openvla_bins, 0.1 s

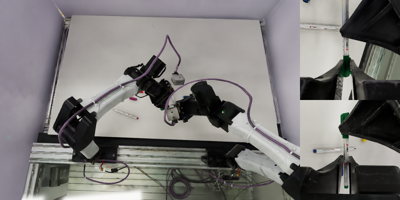R 120 19 789, -67 2 74, -28 -93 -23, 9. L 70 24 789, 68 41 60, 26 64 -73, 14. Camera 880, -1 -30 -96

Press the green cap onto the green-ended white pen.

127 128 128 128 128 128 0 128 128 128 128 128 128 0
